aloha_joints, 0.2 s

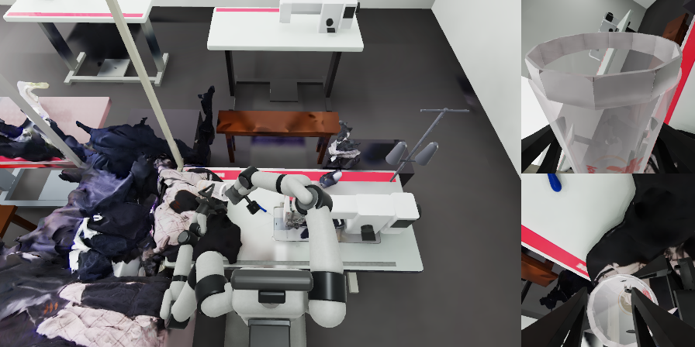R joints -97 -4 -101 -69 -54 -37 -13, 425 145 259, 24 24 -94, -71 70 0, 38. L joints 29 38 14 -122 -31 -22 -11, 468 237 217, 91 -40 -5, -22 -39 -89, 72. Camera -129 19 1349, 52 2 -85, 3 -100 0
[0.505, 0.656, 0.248, -2.136, -0.540, -0.383, -0.185, 0.80, -1.697, -0.077, -1.761, -1.206, -0.946, -0.644, -0.235, 0.42]

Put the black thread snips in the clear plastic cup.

[0.537, 0.640, 0.260, -2.195, -0.548, -0.334, -0.183, 0.76, -1.697, -0.077, -1.762, -1.206, -0.946, -0.644, -0.235, 0.45]
